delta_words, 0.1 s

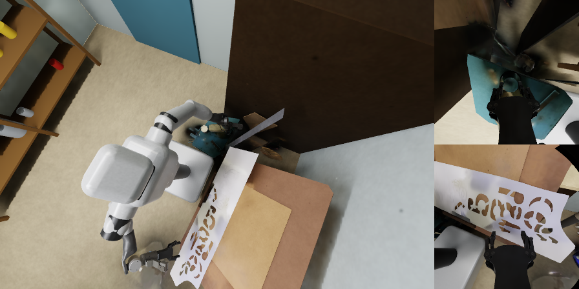R -253 1141 -488, 80 60 0, -2 2 -100, 72. L 107 1428 378, 26 97 -3, -13 0 -99, 43. Camera 1492, 0 99 17, 100 0 0

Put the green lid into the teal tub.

L down 4 near 2 tipaway 0 close 43
